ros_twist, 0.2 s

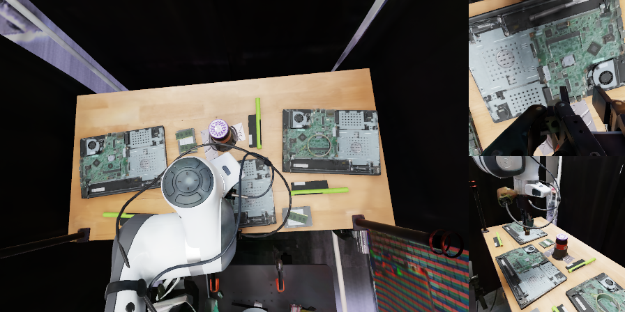R 419 172 218, -3 7 -100, 4 100 7, 32. Camera 424 58 861, 16 10 -98, 13 -99 -8

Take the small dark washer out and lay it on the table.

twist: {linear: {x: 0.009, y: 0.095, z: -0.025}, angular: {x: 0.00, y: -0.01, z: 0.07}}
gripper: {position: 0.032}
